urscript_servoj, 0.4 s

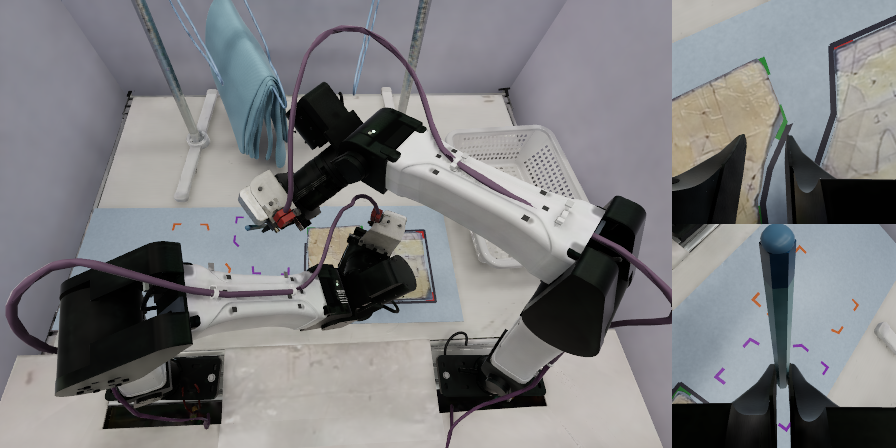R joints 48 106 97 -47 -53 -76, 214 106 232, -37 78 -50, 72 58 37, 7. L joints -73 108 60 0 -48 -28, 236 -65 73, 84 -21 -50, -33 -93 -16, 24. Camera -10 7 692, 44 -3 -90, -1 -100 3
servoj([0.8392, 1.8432, 1.6845, -0.8254, -0.9243, -1.3256]) # right
rq_move(236) # right
servoj([-1.2668, 1.8848, 1.0514, 0.0071, -0.8333, -0.4936]) # left
rq_move(189) # left

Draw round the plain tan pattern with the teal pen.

servoj([0.7845, 2.0113, 1.7069, -0.9844, -1.0557, -1.5046]) # right
rq_move(255) # right
servoj([-1.3096, 1.8729, 0.9790, 0.0945, -1.0487, -0.6359]) # left
rq_move(188) # left
